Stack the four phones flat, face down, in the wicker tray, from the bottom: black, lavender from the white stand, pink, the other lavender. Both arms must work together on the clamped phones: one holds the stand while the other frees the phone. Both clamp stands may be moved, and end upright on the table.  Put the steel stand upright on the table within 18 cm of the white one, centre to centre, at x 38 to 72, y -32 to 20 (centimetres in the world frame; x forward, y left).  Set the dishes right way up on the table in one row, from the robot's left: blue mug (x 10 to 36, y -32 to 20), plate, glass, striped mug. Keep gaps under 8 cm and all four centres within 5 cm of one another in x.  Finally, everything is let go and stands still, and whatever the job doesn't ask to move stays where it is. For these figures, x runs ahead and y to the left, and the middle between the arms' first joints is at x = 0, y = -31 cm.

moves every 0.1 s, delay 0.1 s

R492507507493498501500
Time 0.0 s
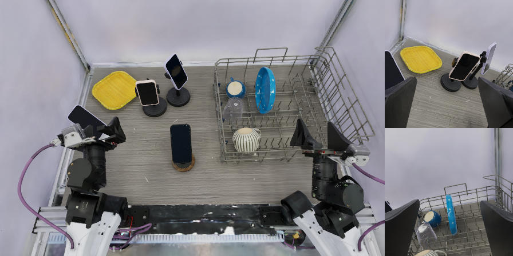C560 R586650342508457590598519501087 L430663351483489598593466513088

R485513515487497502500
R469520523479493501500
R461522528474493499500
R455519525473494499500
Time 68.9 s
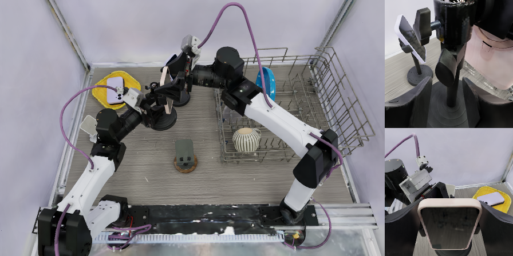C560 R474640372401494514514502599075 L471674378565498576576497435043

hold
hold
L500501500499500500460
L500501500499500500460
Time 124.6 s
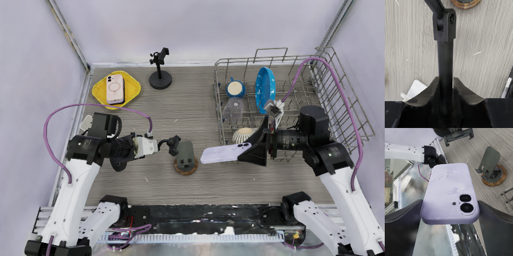C560 R534668328404523516527557577076 L452696340548581533515529406017

L502499500
L502499500
L502499501
hold
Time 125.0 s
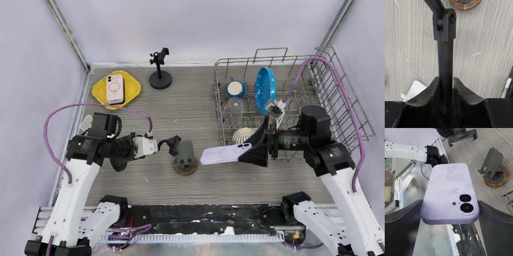C560 R534667327404522515525557578076 L452696340549581533515529405017

hold
hold
L508497518503498494490
L516495536506496489490
L523497553507494483490
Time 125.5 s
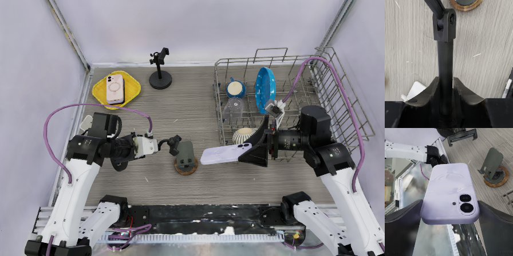C560 R534667327404522515525557578076 L454695341550580533515530406017

L528498563507492480490
L528499565507491479490
L526495565508490478490
L525489562510491478490
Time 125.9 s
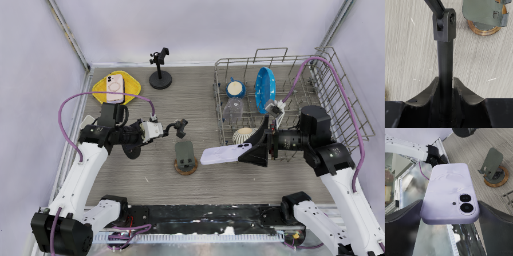C560 R534667327404522515525557578076 L461700356559572537525527407017

L524487560511491478490
L521486558510492478490
L520485556510492478490
L518482555511493478490
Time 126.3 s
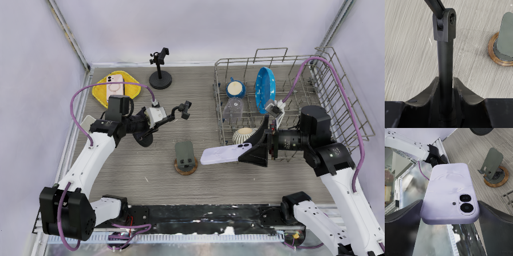C560 R534667327404522515525557578076 L468702372569558545538524411017

L518479554511493478490
L516477552512493479490
L515475551512494479490
L514475550512494479490
